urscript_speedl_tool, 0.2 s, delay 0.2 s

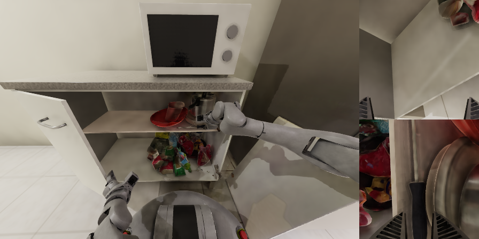R 185 409 613, -2 70 71, -1 -71 70, 34. L -328 573 313, -45 57 69, 66 73 -17, 119. Base. Camera 813, 0 51 86, 100 0 0

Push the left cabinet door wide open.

speedl(in_tool([0.004, -0.057, -0.088, -0.20, 0.07, -0.05]), a=5) # right
rq_move(181) # right
speedl(in_tool([-0.134, -0.022, -0.062, -0.02, 0.04, 0.02]), a=5) # left
rq_move(2) # left
set_base([0.000, 0.000, 0.00])
